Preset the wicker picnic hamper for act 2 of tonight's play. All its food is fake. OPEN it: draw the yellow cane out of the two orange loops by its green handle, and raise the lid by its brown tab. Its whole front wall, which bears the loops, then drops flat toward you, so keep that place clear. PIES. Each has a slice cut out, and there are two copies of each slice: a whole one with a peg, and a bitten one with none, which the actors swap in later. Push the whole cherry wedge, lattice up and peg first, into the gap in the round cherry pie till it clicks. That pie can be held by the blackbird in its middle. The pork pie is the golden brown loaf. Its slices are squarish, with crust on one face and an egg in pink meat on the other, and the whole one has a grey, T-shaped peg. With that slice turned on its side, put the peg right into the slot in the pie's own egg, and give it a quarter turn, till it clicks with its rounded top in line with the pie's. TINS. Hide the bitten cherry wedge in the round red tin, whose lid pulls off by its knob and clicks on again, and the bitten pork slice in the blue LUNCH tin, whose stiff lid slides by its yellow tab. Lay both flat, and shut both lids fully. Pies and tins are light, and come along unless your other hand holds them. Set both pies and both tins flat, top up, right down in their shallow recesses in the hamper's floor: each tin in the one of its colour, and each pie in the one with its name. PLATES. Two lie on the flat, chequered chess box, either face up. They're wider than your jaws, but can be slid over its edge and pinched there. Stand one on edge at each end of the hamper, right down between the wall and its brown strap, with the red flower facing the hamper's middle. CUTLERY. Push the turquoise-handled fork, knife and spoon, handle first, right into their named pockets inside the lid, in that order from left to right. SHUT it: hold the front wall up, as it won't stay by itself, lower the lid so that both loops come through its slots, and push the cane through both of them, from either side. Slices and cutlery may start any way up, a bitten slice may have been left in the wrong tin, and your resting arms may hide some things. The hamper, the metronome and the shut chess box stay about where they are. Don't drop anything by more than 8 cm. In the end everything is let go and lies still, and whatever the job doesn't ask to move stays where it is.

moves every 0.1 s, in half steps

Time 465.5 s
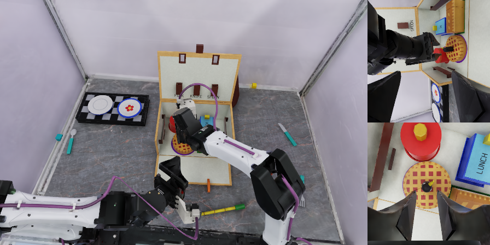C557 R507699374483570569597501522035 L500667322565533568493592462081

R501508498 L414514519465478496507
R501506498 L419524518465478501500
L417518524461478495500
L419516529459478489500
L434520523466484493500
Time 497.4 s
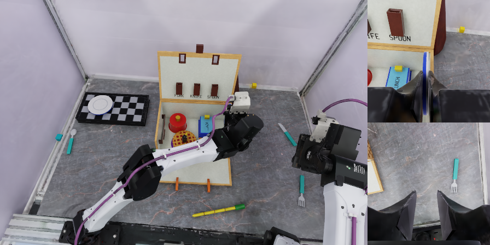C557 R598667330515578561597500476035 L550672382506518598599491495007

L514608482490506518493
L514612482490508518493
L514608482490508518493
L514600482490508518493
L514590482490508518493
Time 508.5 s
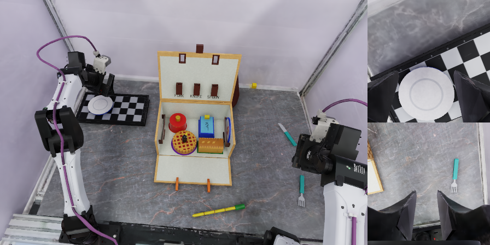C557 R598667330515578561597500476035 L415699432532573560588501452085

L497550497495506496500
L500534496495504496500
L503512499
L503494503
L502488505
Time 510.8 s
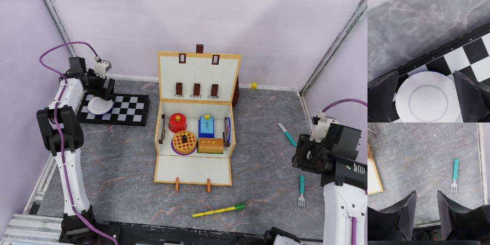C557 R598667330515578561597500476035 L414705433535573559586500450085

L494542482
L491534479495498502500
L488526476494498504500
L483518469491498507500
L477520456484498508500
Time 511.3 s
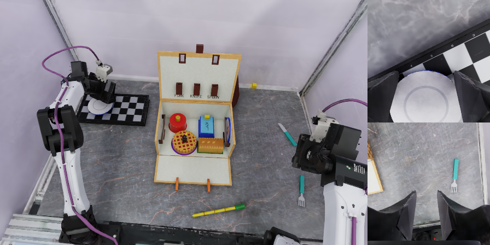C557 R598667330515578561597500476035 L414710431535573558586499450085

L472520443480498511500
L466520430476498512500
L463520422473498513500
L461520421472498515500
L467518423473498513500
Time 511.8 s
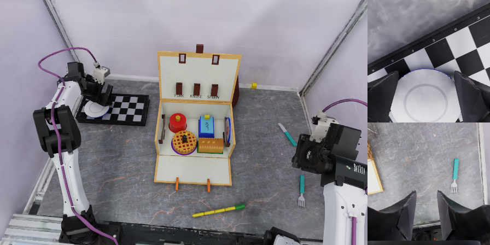C557 R598667330515578561597500476035 L410710426532578554587500450085

L470516427473498513500
L476512434476500510500
L481510442479500509500
L483506447482500508500
L485502453482498506500
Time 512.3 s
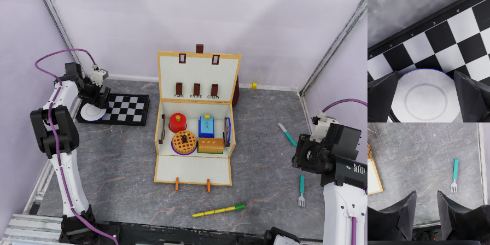C557 R598667330515578561597500476035 L408710422530581550586499450085

L488494456484498506500
L488488460487498505500
L493476469490498504500
L497462477492500503500
L499450482494500504500
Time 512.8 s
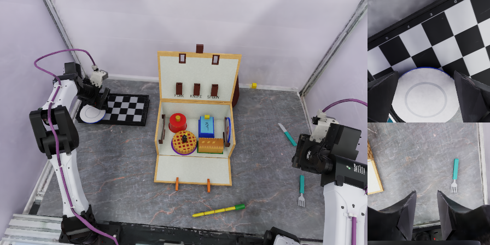C557 R598667330515578561597500476035 L408708419529584547587498450085

L499442491
L500458489
L502478484495500502500
L502496479492500503500
L502502479492500503500
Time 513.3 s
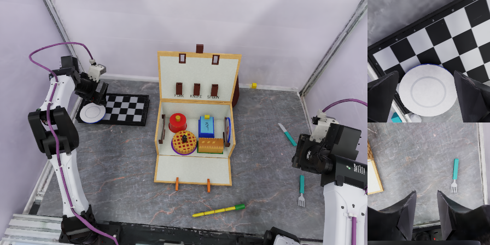C557 R598667330515578561597500476035 L407702420529583548587499450085

L503500482492500503500
L502500484495500502500
L500498485
L500498489
L501496492
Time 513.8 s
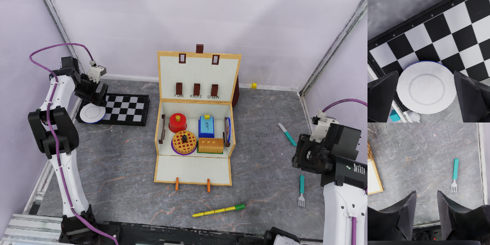C557 R598667330515578561597500476035 L407703418528585546587498450085

L500494494
L499492497
L500494500
hold
hold
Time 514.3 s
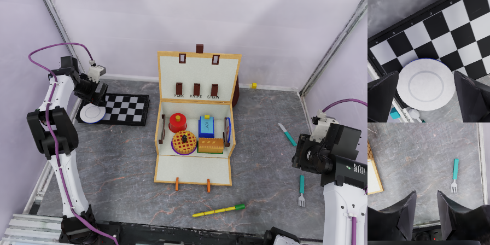C557 R598667330515578561597500476035 L407702418527585546587499450085

hold
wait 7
L497488497510506506460
L494472493521512513460
L491452490533520520460
L485422500548524524485
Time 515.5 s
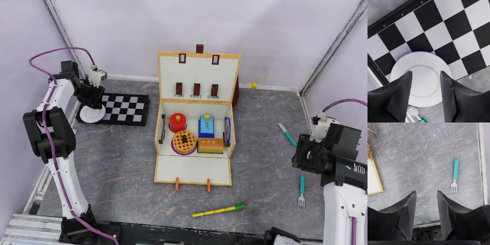C557 R598667330515578561597500476035 L408702413527584547584503445039

L482412506554526527490
L483420504554528527500
L483436499551528528500
L484452496548528524500
L488460493547528524500
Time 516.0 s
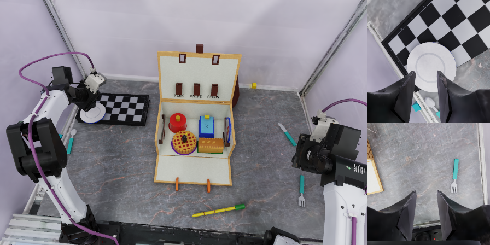C557 R598667330515578561597500476035 L407692408524575561573528437033

L489458495549528523500
L491458496551530523500
L492460494551530523500
L493464495550530525500
L494468493550530525500
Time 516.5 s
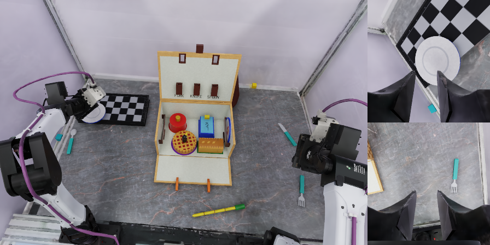C557 R598667330515578561597500476035 L405690400526562574556553436033

L497474492550532525500
L495478491550532525500
L496482490552532526500
L498486488552532526500
L501490487554532527500
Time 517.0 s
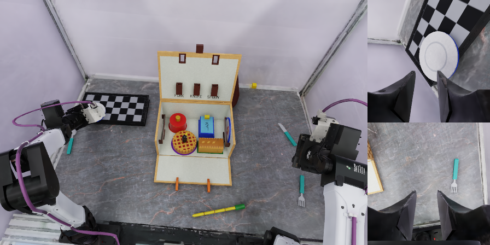C557 R598667330515578561597500476035 L404692395530550581539571441033

L501490487554534527500
L500494485555534529500
L501500483553534529500
L501516481549532527500
L505534478545532527500
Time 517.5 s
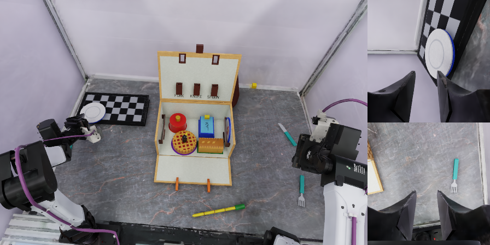C557 R598667330515578561597500476035 L403697388538533586517589458033

L504544476538528522500
L504542476533526520500
L505528483526520515500
L505522487523518512500
L506522490518514508500
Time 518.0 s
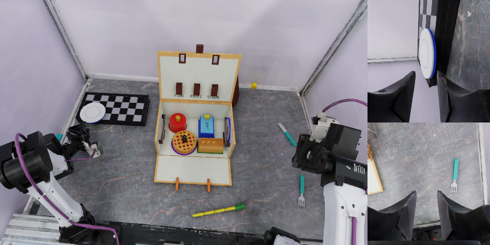C557 R598667330515578561597500476035 L402705385545525586504595471033

L505530489511512505500
L505530487506510502500
L508522497504508500500
L509520504503506499500
L510524508501506498500
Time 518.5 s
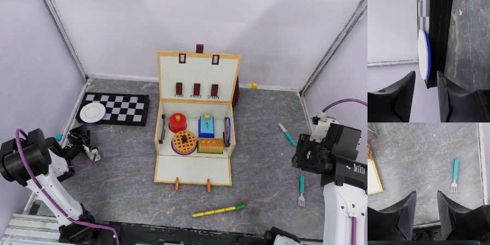C557 R598667330515578561597500476035 L403708384547522585501597474033

L510520508499506497500
L505514513
L507508520
L507510520
L509514515
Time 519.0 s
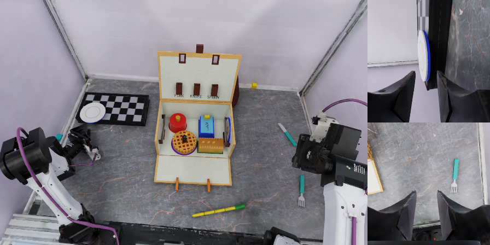C557 R598667330515578561597500476035 L403709386548522585500597475033

L507516509
L505514509
L505514509
L505514509
L506512507
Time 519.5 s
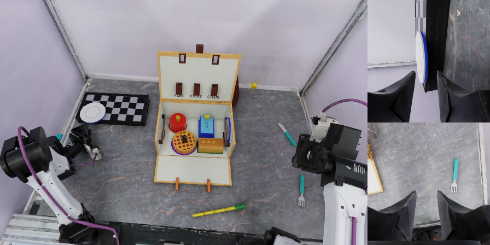C557 R598667330515578561597500476035 L403710386548522585500597474033

L505506504
hold
hold
hold
hold
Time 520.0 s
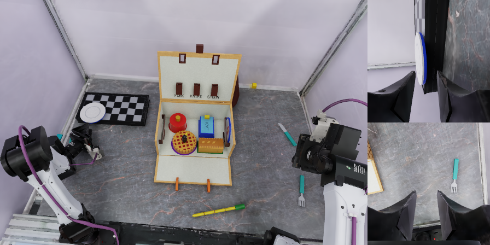C557 R598667330515578561597500476035 L403710387549522584500597474033

hold
hold
L502500505
L502500510501498498500
L503502519
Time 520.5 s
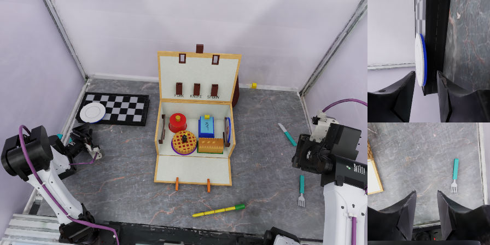C557 R598667330515578561597500476035 L404711388550522584501597474033

L503502523
L498502521
L493500521
L490502520499494502500
L490504520499494502500
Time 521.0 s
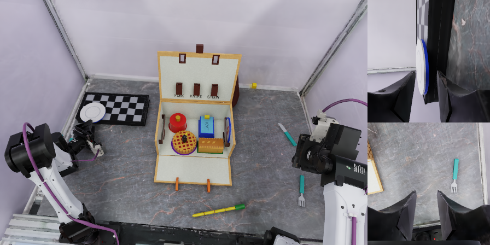C557 R598667330515578561597500476035 L406710391552520583502597476033

L490504518499494502500
L490506518497492501500
L492506518497492501500
L490506518497492501500
L489506511497492501500
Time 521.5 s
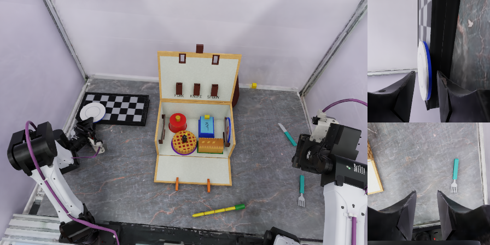C557 R598667330515578561597500476035 L406710394552520583502597476033

L487508505497492501500
L488506504497492501500
L488506502497492503500
L488504504497492503500
L490504502499494502500
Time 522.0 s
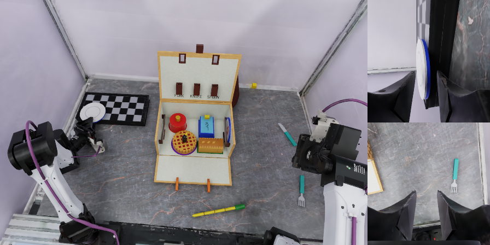C557 R598667330515578561597500476035 L405711395550520584502597475033

L493502501
hold
hold
hold
hold
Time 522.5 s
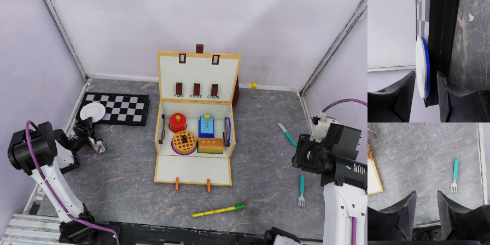C557 R598667330515578561597500476035 L405711395549521585502597475033

L501500498500500500467
L501500498500500500467
L501500498500500500480
L501506498496500498491
L501506498496500498491
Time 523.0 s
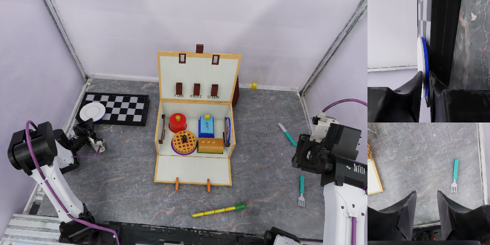C557 R598667330515578561597500476035 L405710395549520585501597476010

L501506498496500498491
L501506498
L501506498
L501506498
L501506498
L501506498
L501506498
L502506496
L502504496
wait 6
L501498498
L501490498
